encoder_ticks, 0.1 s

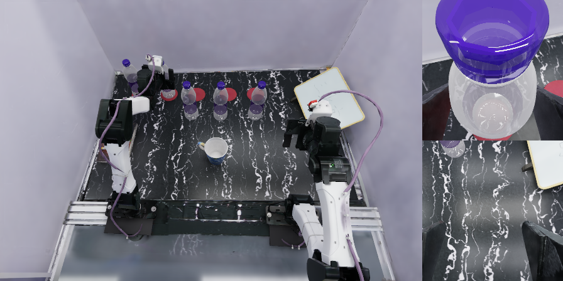R joints 1 37 51 -45 -1 2, 226 -298 248, 86 2 -51, 2 -100 0, 91. L joints -3 123 76 35 7 2, 598 252 126, 97 -18 -18, -18 -98 0, 87. Camera -214 -38 958, 49 5 -87, 6 -100 -3
2060,2473,2624,1540,2037,2065,91,2016,3449,2914,2449,2131,2074,87

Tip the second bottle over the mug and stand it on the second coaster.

2060,2473,2624,1540,2037,2065,91,2017,3451,2914,2424,2131,2076,91
